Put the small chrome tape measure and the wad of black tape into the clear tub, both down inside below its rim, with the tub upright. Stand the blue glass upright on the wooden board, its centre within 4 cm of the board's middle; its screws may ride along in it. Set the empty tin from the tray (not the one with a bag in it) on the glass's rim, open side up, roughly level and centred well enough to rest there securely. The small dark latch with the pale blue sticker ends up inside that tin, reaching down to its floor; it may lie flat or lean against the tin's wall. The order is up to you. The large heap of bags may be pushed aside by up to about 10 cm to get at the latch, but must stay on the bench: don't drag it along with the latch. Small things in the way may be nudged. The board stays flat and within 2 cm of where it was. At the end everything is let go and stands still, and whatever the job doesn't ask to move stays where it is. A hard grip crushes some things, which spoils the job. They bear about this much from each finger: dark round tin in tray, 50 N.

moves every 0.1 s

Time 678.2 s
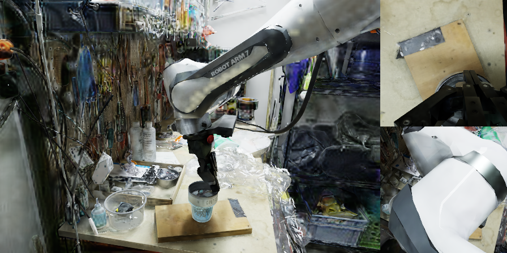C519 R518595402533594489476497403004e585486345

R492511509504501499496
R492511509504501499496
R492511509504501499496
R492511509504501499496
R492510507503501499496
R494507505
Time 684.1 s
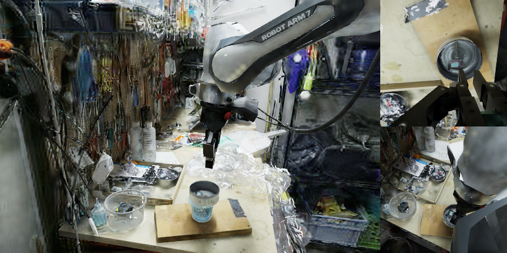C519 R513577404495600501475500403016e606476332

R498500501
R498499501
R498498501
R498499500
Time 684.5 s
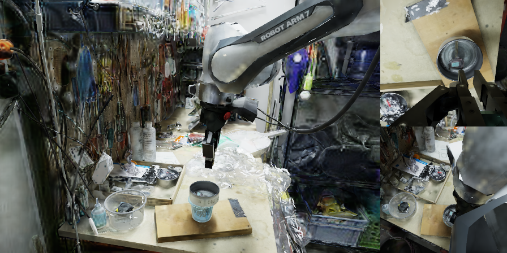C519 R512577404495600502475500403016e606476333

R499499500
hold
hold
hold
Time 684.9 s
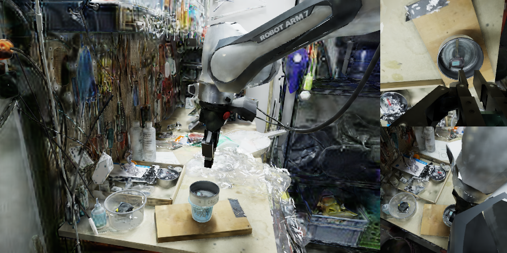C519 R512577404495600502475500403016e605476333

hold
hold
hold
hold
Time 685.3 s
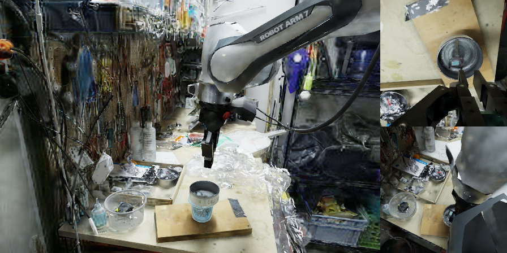C519 R512577404495600502475500403016e605476333

hold
hold
hold
hold
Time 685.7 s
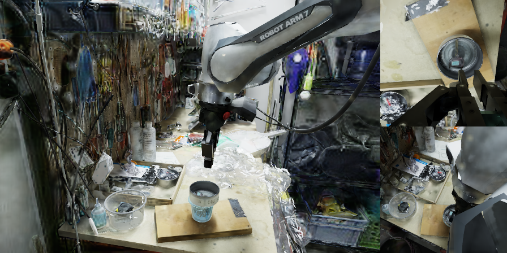C519 R512577404495600502475500403016e605476333

done
